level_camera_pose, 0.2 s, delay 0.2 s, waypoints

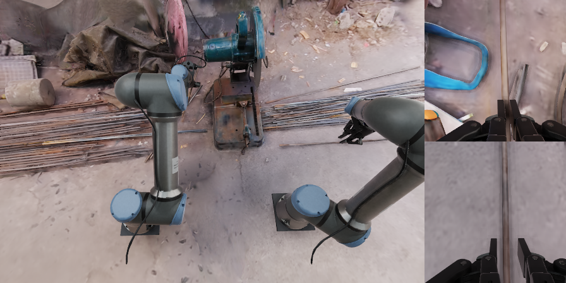R 665 1074 564, -40 92 -1, -2 0 100, 24. L -116 1119 947, 11 87 48, 98 -1 -22, 8. Camera 1200, 0 89 46, 100 -1 0
R666768391460592499498500600024 L471780487511587548598499478008

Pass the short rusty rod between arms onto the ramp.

R666768391460592499498501600024 L469777484511587549598500478000
